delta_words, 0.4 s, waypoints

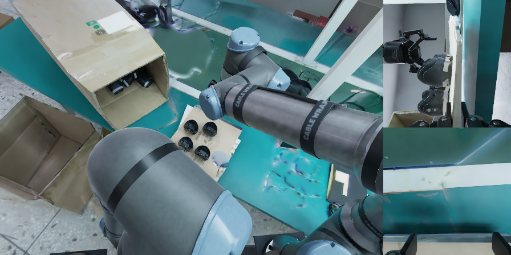R 147 680 454, 0 100 -1, 85 -1 -52, 88. L 10 742 208, 29 -6 96, 2 100 6, 13. Camera 768, 3 88 47, 100 -4 0

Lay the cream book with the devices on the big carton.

R right 45 up 152 near 14 tipaway 0 L left 5 up 99 away 6 tipaway 0 close 13
